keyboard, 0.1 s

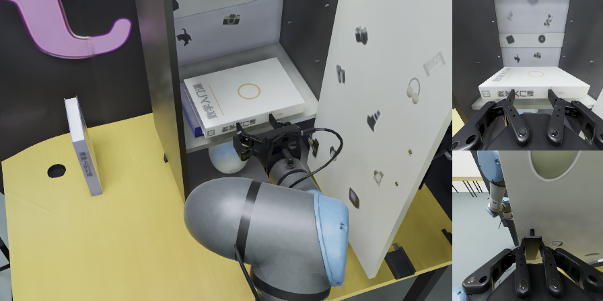R 370 750 608, -77 57 -28, -34 0 94, 33. L 66 916 834, -34 14 93, 94 0 34, 76. Camera 1307, 0 77 63, 100 0 0

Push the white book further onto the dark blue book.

R> x33 L> a2 w5 x1
